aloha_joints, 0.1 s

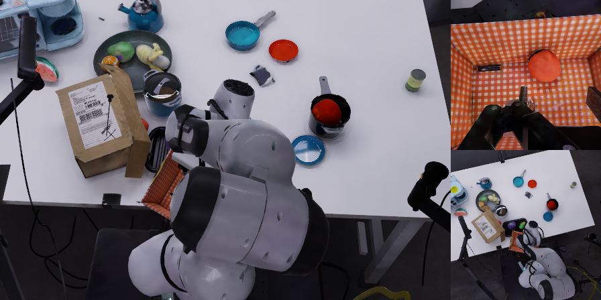R joints 27 -31 -41 -170 -7 130 27, 248 23 107, -23 28 -93, 49 86 14, 69. Camera -352 -80 1293, 52 3 -86, 5 -100 0
[0.478, -0.536, -0.708, -2.964, -0.114, 2.265, 0.476, 0.79]

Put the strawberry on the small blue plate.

[0.490, -0.521, -0.722, -2.980, -0.111, 2.293, 0.468, 0.78]
